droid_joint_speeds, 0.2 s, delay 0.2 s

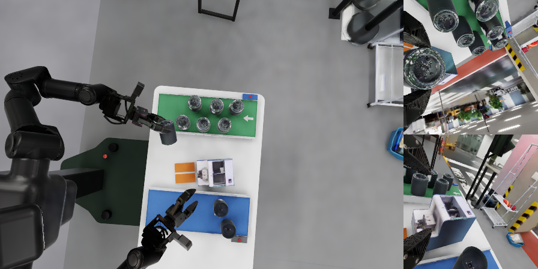R joints -38 -28 49 -104 -109 16 -37, 540 90 227, 60 67 -44, 12 -62 -78, 94. L joints 51 36 42 -136 122 20 19, 391 349 245, 89 -24 -38, 24 -45 86, 69. Camera 542 259 1283, -2 8 -100, 99 11 -1

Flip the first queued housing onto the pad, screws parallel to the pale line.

[0.20, 0.00, -0.06, 0.00, -0.08, 0.01, 0.61, 0.00, -0.28, -0.17, -0.46, 0.04, 0.24, -0.18, -0.15, 0.70]
